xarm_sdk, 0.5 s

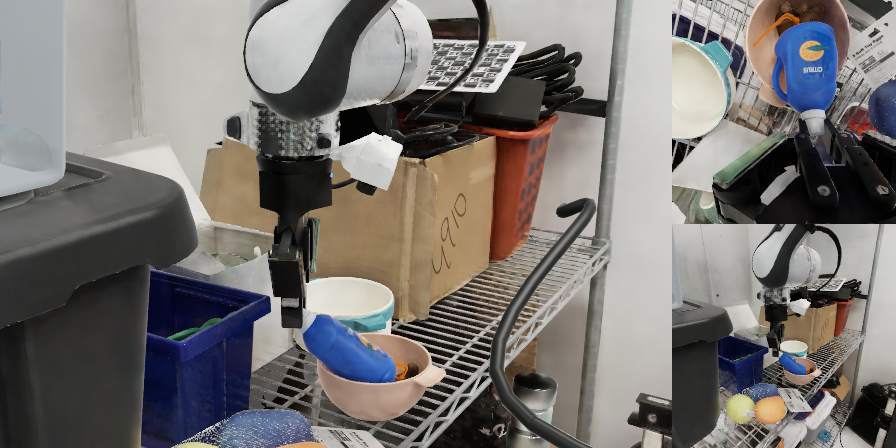R 697 -24 106, -1 3 -100, -51 86 3, 21. Camera 179 578 451, 58 -76 -30, -79 -61 0
arm.set_servo_cartesian([697.0, -23.7, 106.2, 178.3, 0.5, -149.4])
arm.set_gripper_position(198)

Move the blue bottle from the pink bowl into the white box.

arm.set_servo_cartesian([698.8, -24.4, 183.5, 177.4, 10.1, -140.9])
arm.set_gripper_position(4)
